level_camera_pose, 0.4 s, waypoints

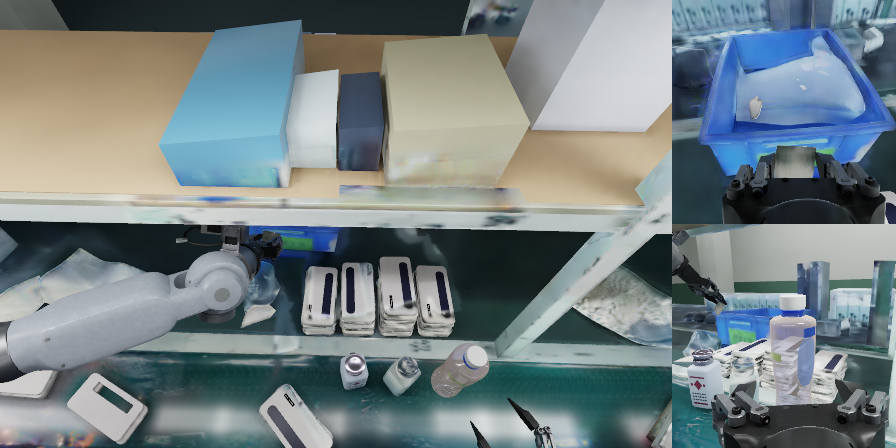R 290 721 91, -42 18 89, 90 0 43, 89. L -158 682 459, 10 66 74, 99 0 -14, 45. Camera 869, 0 81 59, 100 0 0
R573680273458518589590500543089 L460671365510566574599500486045

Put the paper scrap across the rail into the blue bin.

L452668391510562578599500487042
